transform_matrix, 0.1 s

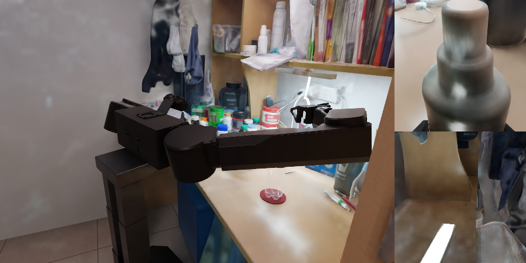R 695 -208 290, 45 89 -4, -89 45 -2, 90. L 568 205 39, 40 -89 -20, -91 -41 -3, 45. Base. Camera -250 -631 540, 62 70 -34, 75 -66 0
right matrix: 0.001 -0.893 0.450 0.695 -0.046 0.450 0.892 -0.208 -0.999 -0.021 -0.041 0.290; gripper: 0.090
left matrix: 0.053 -0.913 0.405 0.568 -0.193 -0.407 -0.893 0.205 0.980 -0.031 -0.198 0.039; gripper: 0.045
base: 0.000 0.000 0.000

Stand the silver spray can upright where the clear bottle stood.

right gripper: 0.091
left matrix: 0.058 -0.909 0.412 0.569 -0.200 -0.415 -0.888 0.207 0.978 -0.031 -0.206 0.035; gripper: 0.073
